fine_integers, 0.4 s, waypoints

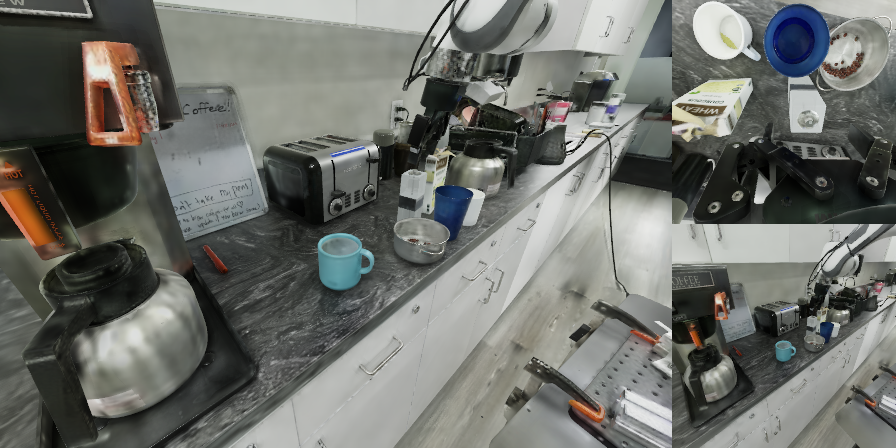R 569 86 187, 17 6 -98, -34 94 0, 88. Camera 131 584 368, 75 -45 -49, -52 -85 -2
56881,8594,18682,-5062,29233,483,8800

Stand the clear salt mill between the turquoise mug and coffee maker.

57619,9003,12147,-4938,29298,463,8362
